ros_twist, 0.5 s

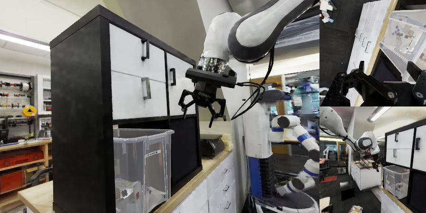R 585 3 368, 36 -7 -93, 90 27 33, 88. Camera 370 521 408, 58 -82 5, -81 -58 -5

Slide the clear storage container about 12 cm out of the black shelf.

twist: {linear: {x: 0.080, y: 0.043, z: 0.012}, angular: {x: 0.23, y: -0.21, z: -0.31}}
gripper: {position: 0.088}
